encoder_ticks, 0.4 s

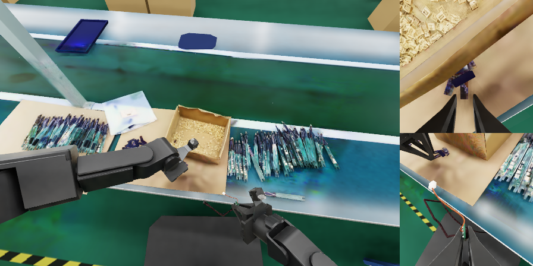R joints 28 26 32 -109 -23 -3 24, 287 -83 45, 53 53 -66, 48 -83 -29, 6. L joints 32 -32 -83 96 44 18 -67, 408 113 20, 5 -6 -100, -76 -65 0, 21. Torso joints 27. Base. Camera 218 27 620, 49 0 -87, 2 -100 0
2365,2341,2409,813,1783,2019,2320,6,2416,1678,1106,3140,2553,2257,1287,21,27,0,0,2048

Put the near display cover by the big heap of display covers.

2365,2341,2409,813,1783,2019,2320,0,2416,1680,1105,3134,2553,2257,1291,21,27,0,0,2048
